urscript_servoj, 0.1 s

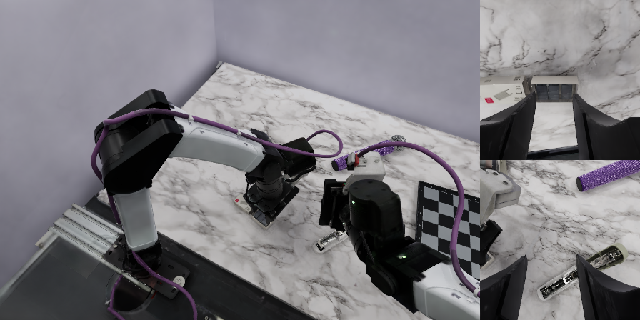R joints 52 78 42 8 22 10, 284 -30 149, 80 41 -44, 47 -88 1, 55. L joints -38 99 58 -37 -5 -22, 243 120 33, 23 -6 -97, -27 -96 -1, 42. Camera -111 -6 726, 54 29 -79, 47 -88 -1
servoj([0.9094, 1.3672, 0.7327, 0.1438, 0.3912, 0.1828]) # right
rq_move(89) # right
servoj([-0.6715, 1.7200, 1.0129, -0.6427, -0.0948, -0.3824]) # left
rq_move(130) # left

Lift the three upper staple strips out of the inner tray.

rq_move(88) # right
servoj([-0.6681, 1.7269, 0.9991, -0.6172, -0.0924, -0.3816]) # left
rq_move(129) # left
